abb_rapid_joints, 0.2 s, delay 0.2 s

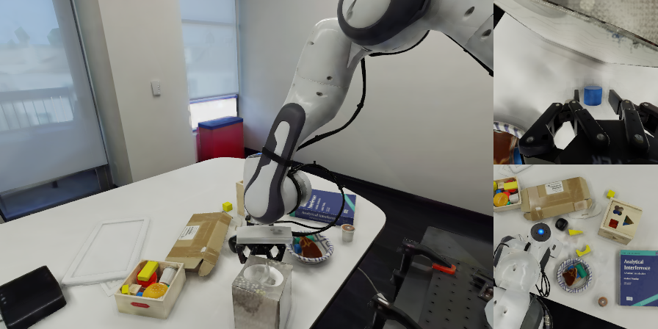R joints -7 52 7 -116 0 163 48, 528 27 25, -9 11 -99, 79 62 0, 51. Camera 153 509 597, 61 -71 -36, -76 -64 -3
MoveAbsJ [-7.0,51.6,6.8,-116.3,-0.1,163.0,48.3], vmax, fine, tool0;
g_MoveTo 50.6;

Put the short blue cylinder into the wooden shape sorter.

MoveAbsJ [-6.6,51.0,6.6,-116.9,-0.1,162.8,48.6], vmax, fine, tool0;
g_MoveTo 0.0;
